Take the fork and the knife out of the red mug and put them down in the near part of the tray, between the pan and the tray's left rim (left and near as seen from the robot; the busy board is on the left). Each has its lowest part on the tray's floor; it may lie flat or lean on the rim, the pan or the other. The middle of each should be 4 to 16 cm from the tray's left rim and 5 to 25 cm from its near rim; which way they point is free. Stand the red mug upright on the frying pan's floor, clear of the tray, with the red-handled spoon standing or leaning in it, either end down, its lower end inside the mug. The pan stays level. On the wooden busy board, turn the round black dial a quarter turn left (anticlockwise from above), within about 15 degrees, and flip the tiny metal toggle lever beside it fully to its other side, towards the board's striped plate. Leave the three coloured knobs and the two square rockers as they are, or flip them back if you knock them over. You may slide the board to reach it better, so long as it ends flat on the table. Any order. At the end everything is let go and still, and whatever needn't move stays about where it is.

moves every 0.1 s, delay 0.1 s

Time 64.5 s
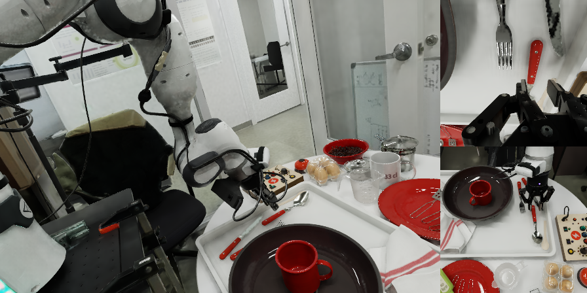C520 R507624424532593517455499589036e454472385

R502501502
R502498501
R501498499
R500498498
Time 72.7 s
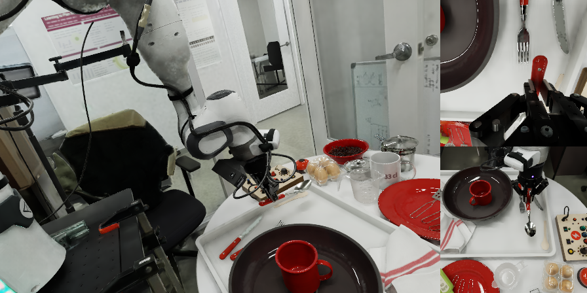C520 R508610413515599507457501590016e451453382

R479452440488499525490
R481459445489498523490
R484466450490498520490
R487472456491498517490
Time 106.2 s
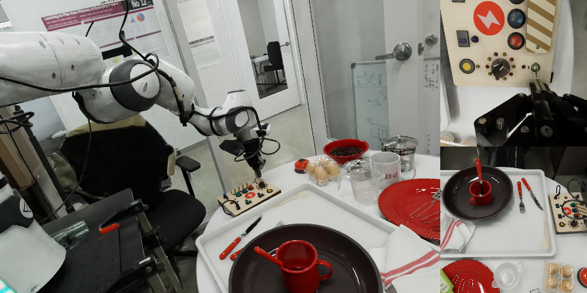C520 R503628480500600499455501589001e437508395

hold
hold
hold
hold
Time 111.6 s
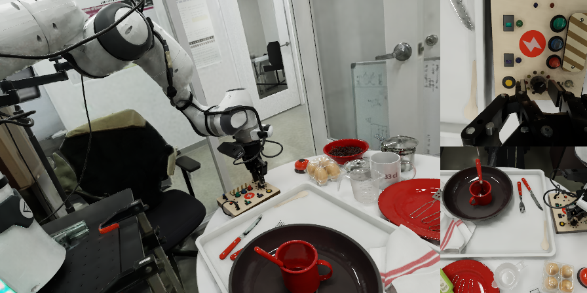C520 R502624463499600496454503589038e441483398

R503510511504500499500
R503508512504500500500
R504506512504500500500
R504505512503500500500
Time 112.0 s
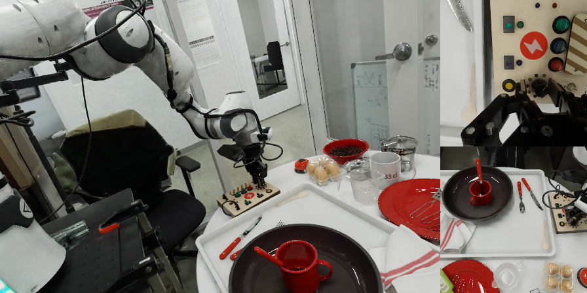C520 R501626463499600496454503589038e441484398

R504505512503500500500
R503505511503500500500
R503505509
R503504506
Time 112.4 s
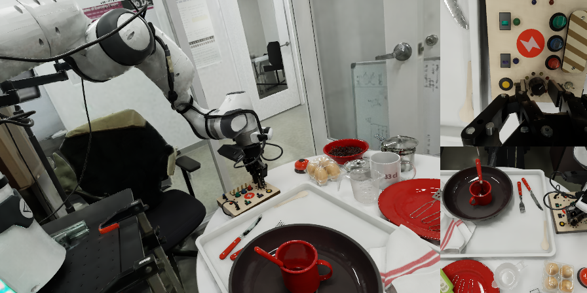C520 R501626464499600498454502589038e441486398

R503502504
R502500502
hold
hold
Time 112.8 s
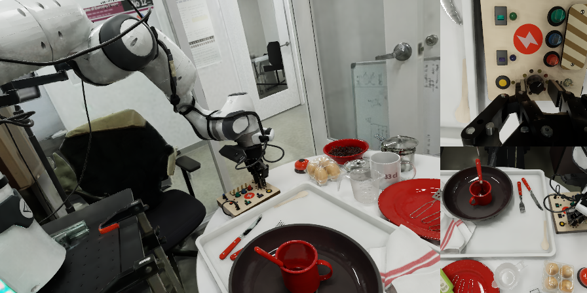C520 R502628466499600500454500589038e441488398

hold
R499499498
R499499498
R499499498
R499499498
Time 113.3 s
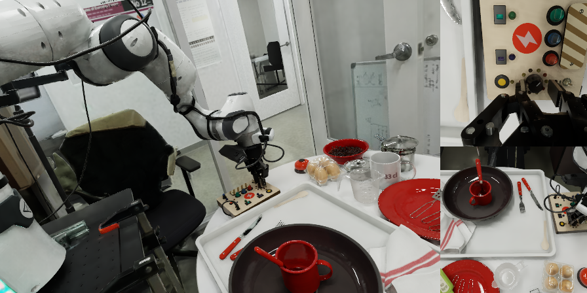C520 R502627466499600500454500589038e441488398

R499499498
R499499498
R499499498
R499499498
R499499498
R499499498
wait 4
R500498500
R500498500500500500462
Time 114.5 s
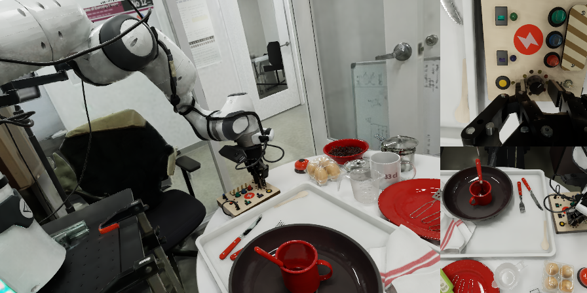C520 R502628466499600499454500589038e441488398

R500499500500500500462
R500499500500500500465
R500500500500500500475
R500500500500500500477
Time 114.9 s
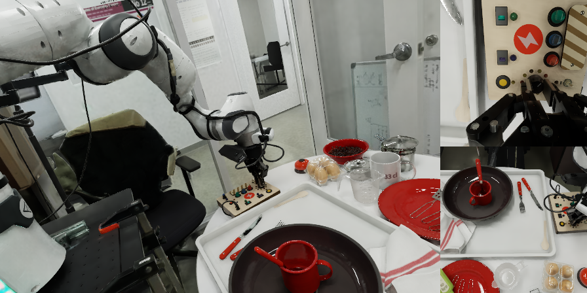C520 R502627466499600499454500589023e441487398

R500500500500500500477
R500500500500500500477
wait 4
R500500500500487500490
R500500500500474500490
R500500500501464500490
R500501500501460501490
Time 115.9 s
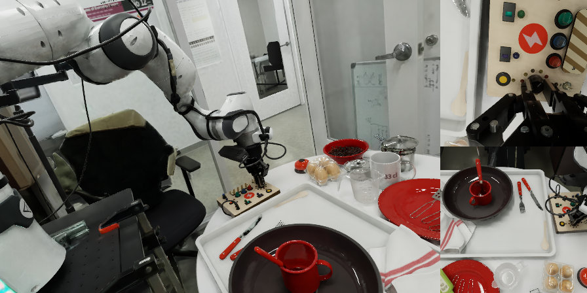C520 R502627466500600498445501584023e442487398

R500501500501458501490
R500501500501457501490
R500501500501457501490
R500501500501456502490
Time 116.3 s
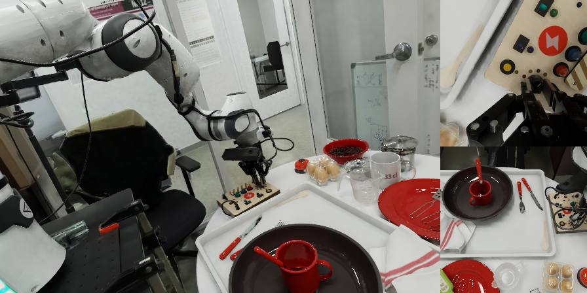C520 R502627466501600498413502549023e444487395

R500501500501456502490
R500501500501456502490
R501500500501457501490
R502500500500457501490
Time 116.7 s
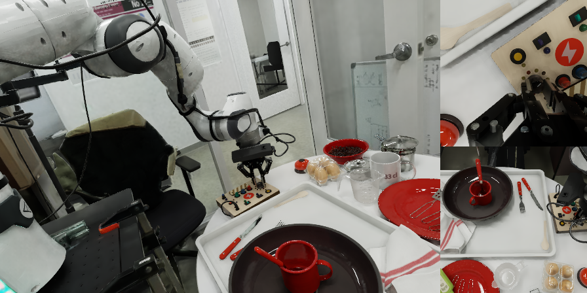C520 R501627466501600499400501506023e447487393

R502500500500457501490
R502500500500457502490
R503501499500470502490
R504501499500483502490
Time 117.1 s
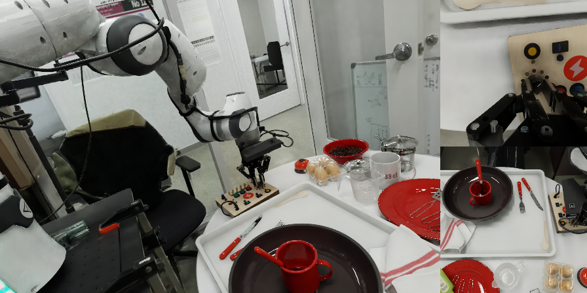C520 R501627466502600499407501463023e449487391

R505501499500492502490
R504501500500496502490
R504501500
R505501501
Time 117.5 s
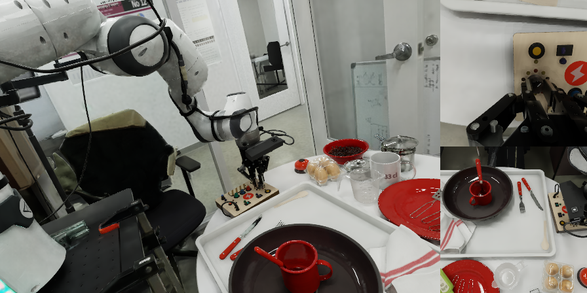C520 R501627465501600499412500453023e450487391

R506501501
R505501502
R503501503
R501501503
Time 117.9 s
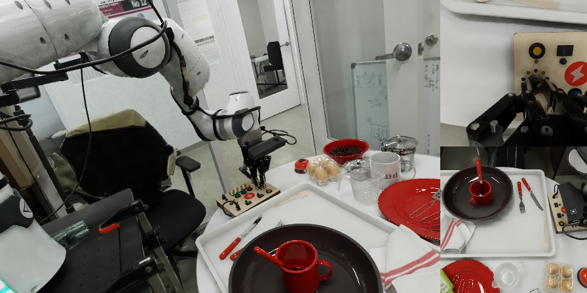C520 R502627465500600499412500453023e451488390

R499501502
hold
hold
hold
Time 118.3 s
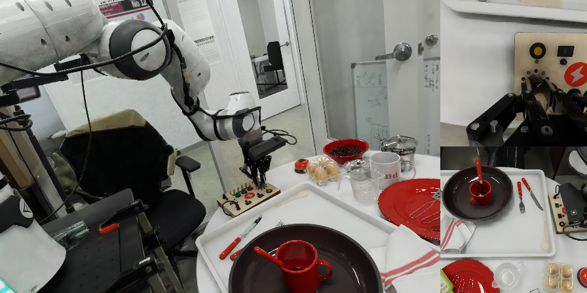C520 R502627465500600500412500453023e451488390

hold
R499500500500501500514
R499500500500501500510
R499500500500501500510
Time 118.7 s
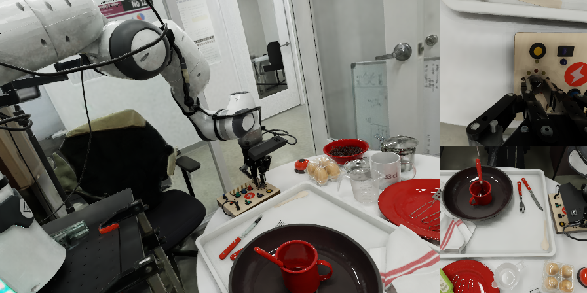C520 R502627466500600500412500453026e451488390

hold
hold
hold
hold
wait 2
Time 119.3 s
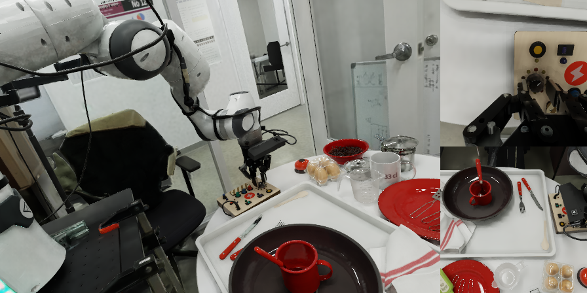C520 R502627466500600500412500453033e450488390

hold
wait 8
R499483500
R498467500
R493452504
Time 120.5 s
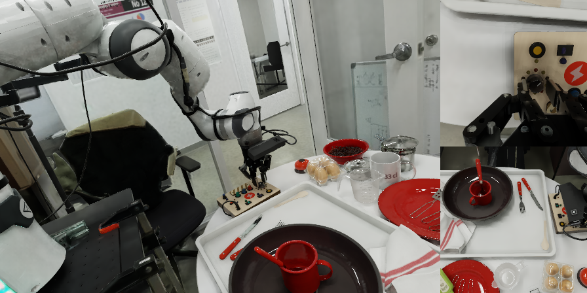C520 R502626466500600500411500454033e450487390

R487442506
R480439508
R474439508
R477456503
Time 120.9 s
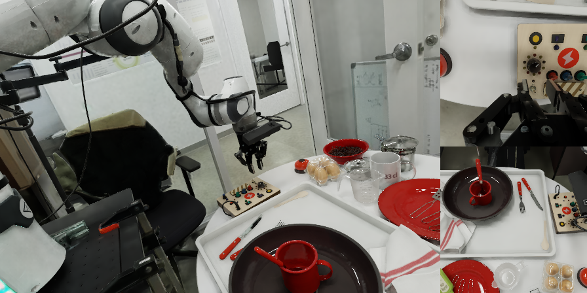C520 R501612470501600501411502454033e450476391

R482473497
R488487493
R492495493
R495497494
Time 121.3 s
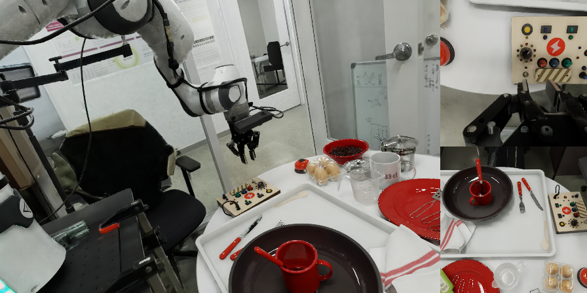C520 R497604471501600500411501454033e448467391

R497496496
R499495498
R499495500
R498496501
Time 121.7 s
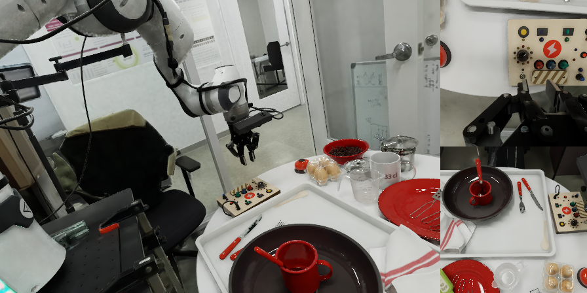C520 R496604469500600499411500454033e448466390

R498498501
hold
hold
hold
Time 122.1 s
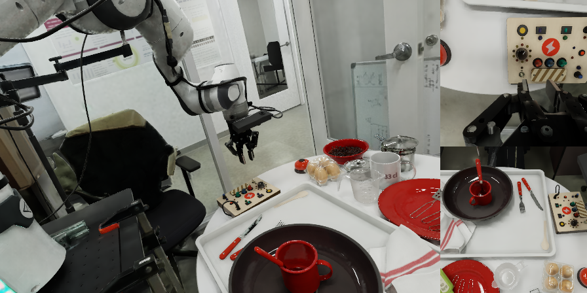C520 R496603470500600500411500455033e449465390

hold
hold
hold
hold
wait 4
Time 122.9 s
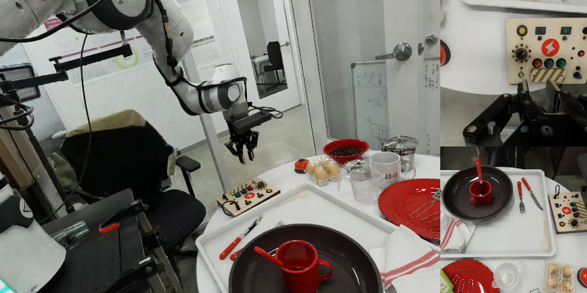C520 R496603470499600500411499454033e449465390

hold
hold
hold
hold
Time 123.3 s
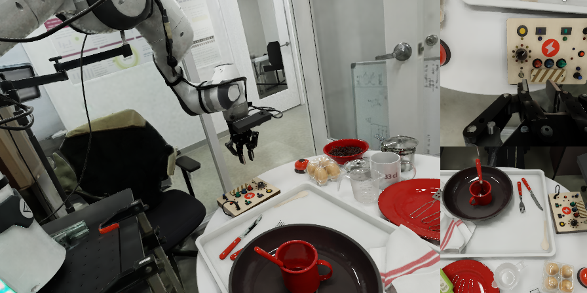C520 R496603469500600500411500454033e449465390

hold
hold
hold
hold
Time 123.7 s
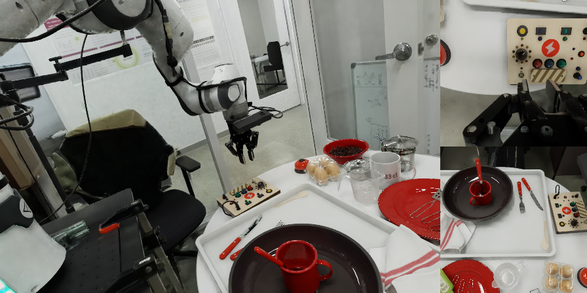C520 R496603469500600500411500454033e449465390

hold
hold
hold
hold
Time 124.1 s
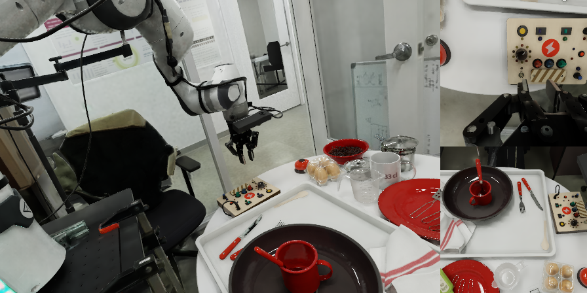C520 R496603469500600500411500454033e449465390

done
